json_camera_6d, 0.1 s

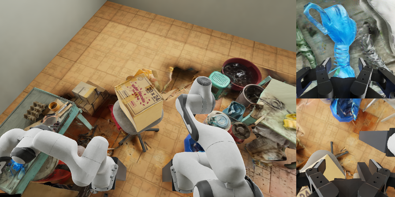R 263 82 1054, -1 51 86, 0 86 -51, 85. L -1038 486 1256, 1 48 88, 62 -69 37, 57. Camera 1388, 2 -48 -88
{"right": {"position": [0.263, 0.082, 1.054], "rotation": [1.000, 0.003, 0.009, 0.002, 0.861, -0.508], "gripper": 0.085}, "left": {"position": [-1.038, 0.486, 1.256], "rotation": [-0.783, -0.544, 0.302, 0.622, -0.688, 0.372], "gripper": 0.057}}

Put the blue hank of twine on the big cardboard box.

{"right": {"position": [0.263, 0.082, 1.054], "rotation": [1.000, 0.003, 0.009, 0.002, 0.861, -0.508], "gripper": 0.085}, "left": {"position": [-1.044, 0.488, 1.264], "rotation": [-0.798, -0.538, 0.270, 0.602, -0.698, 0.388], "gripper": 0.057}}
